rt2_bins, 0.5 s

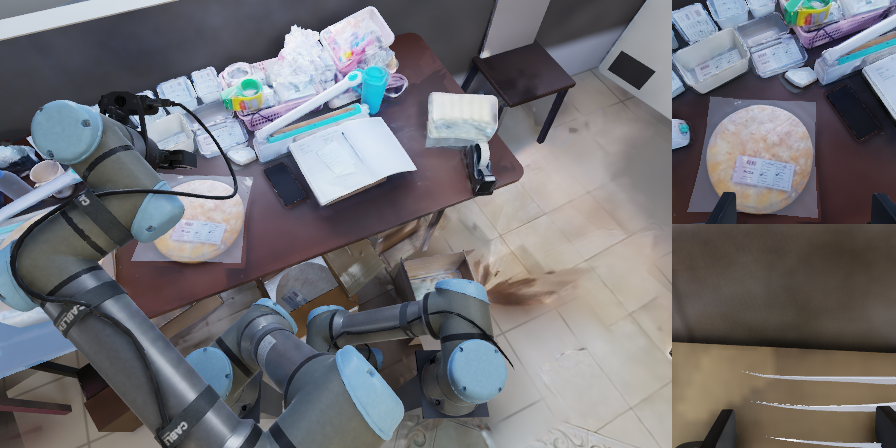R 287 30 -663, 51 16 -85, -47 88 -12, 88. L 375 339 444, 51 1 -86, 0 -100 -1, 87. Camera -105 16 1074, 47 -1 -88, -3 -100 0

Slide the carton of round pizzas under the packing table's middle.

0 130 124 128 127 130 129 0 128 128 128 128 128 128 1
